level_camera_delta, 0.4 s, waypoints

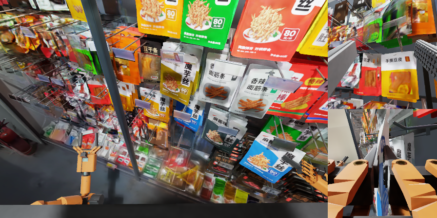R 535 629 322, -76 -18 63, 60 20 78, 4. L -389 671 481, -1 -59 81, 100 0 2, 72. Base. Camera 763, 0 71 70, 100 0 0

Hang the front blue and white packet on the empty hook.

R502500504500500500496 L500500500499500500500 B500500500
